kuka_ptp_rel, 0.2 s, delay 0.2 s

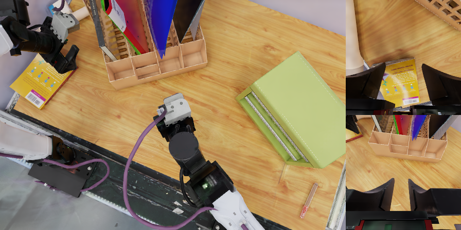R joints 60 87 47 16 13 4, 254 55 149, 64 66 -40, 72 -69 3, 37. L joints 33 98 60 -37 23 54, 300 451 48, 41 -20 -89, -42 -91 1, 90. Camera 155 1 749, 15 6 -99, 40 -92 0

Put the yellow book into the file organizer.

R: PTP_REL {A1 -3.56, A2 -5.29, A3 0.04, A4 -5.95, A5 -2.32, A6 -1.15}
R: GRIP(37.3)
L: PTP_REL {A1 0.03, A2 0.19, A3 0.29, A4 -0.39, A5 -0.07, A6 -0.09}
L: GRIP(90.3)
